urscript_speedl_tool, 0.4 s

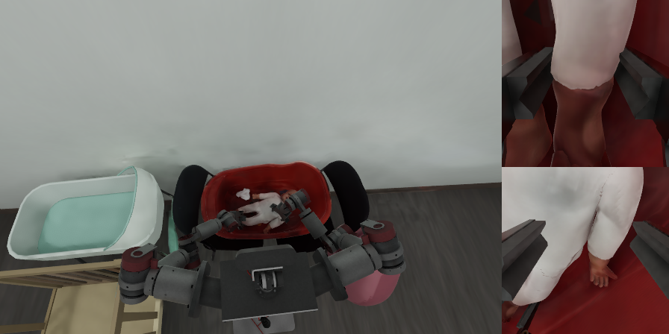R 135 1479 501, -9 98 19, 69 20 -70, 63. L -74 1593 501, 29 93 20, 1 21 -98, 43. Camera 1628, -2 87 49, 100 2 0

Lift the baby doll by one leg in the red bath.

speedl(in_tool([-0.017, 0.025, 0.057, -0.01, 0.04, -0.60]), a=5) # right
rq_move(59) # right
speedl(in_tool([0.016, 0.049, -0.030, -0.28, 0.04, -0.67]), a=5) # left
rq_move(255) # left
